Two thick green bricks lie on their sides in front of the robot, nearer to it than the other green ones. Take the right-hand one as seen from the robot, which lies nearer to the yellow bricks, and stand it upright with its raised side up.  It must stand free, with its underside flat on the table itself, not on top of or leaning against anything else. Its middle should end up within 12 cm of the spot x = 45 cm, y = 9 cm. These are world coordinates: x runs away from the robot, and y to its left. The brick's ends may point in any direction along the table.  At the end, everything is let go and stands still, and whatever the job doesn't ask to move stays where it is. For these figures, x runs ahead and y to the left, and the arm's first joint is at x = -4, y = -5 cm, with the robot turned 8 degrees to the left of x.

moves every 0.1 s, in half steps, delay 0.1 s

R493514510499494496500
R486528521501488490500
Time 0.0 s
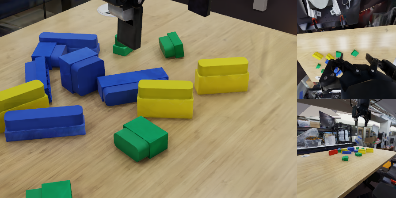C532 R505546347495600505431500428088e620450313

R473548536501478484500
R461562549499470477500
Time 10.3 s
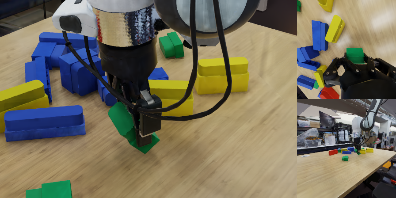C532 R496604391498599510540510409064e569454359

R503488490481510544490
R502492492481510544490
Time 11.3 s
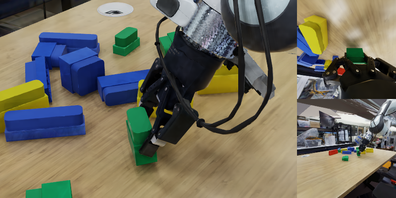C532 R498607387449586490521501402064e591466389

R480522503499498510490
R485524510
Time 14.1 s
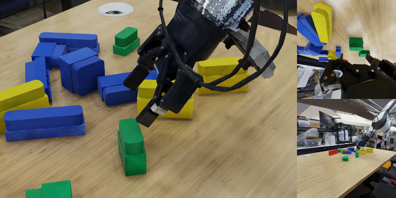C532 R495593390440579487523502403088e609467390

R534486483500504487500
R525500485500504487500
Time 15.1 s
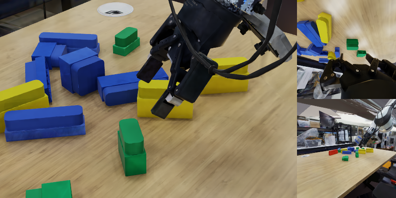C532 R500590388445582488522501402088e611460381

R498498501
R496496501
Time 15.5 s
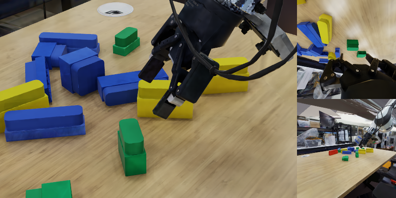C532 R501590389445583489522501402088e611460381

R494498498
R494498498
R494498498
R494498498
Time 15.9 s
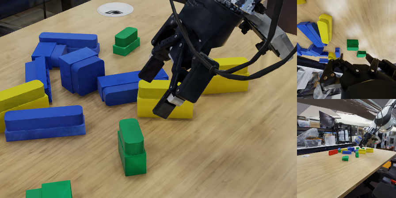C532 R501590388445583489521501402088e611460381

R496498501
hold
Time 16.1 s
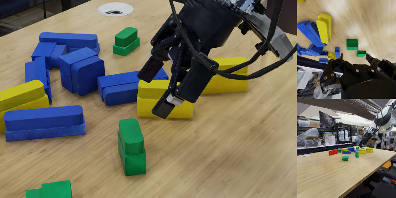C532 R500590388444582488521500402088e612460382

hold
hold
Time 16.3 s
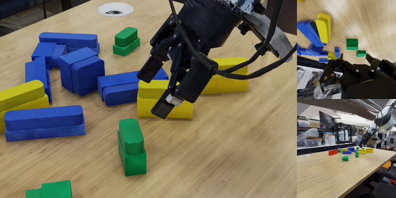C532 R500590388444582488521500402088e612460382

hold
hold
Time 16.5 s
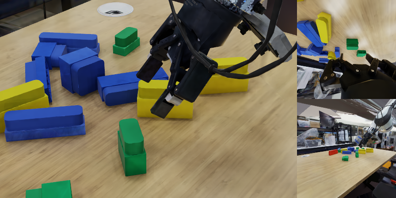C532 R500589388444582488521500402088e612460382

hold
hold
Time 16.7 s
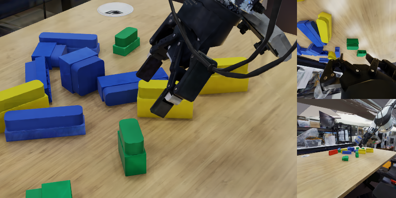C532 R500589388444582488521500402088e612460382

hold
hold
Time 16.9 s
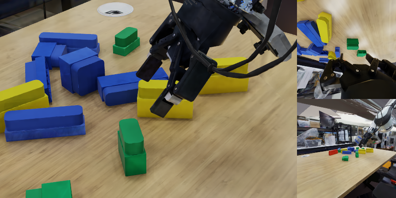C532 R500589388444582488521500402088e612460382

hold
hold
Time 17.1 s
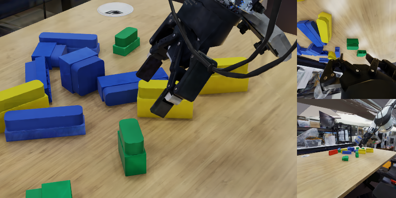C532 R500589388444582488522500402088e612460382

hold
hold
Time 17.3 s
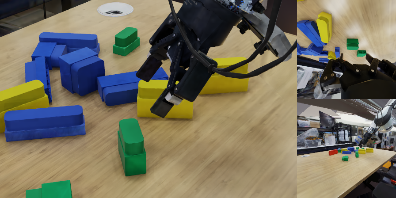C532 R500589388444582488522501402088e612460382

hold
hold
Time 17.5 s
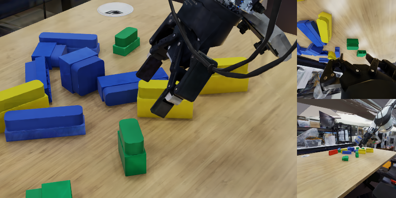C532 R500589388444582488522501402088e612461382

hold
hold
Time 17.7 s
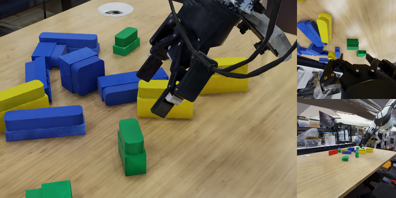C532 R500590388444582488522501402088e612461382

done
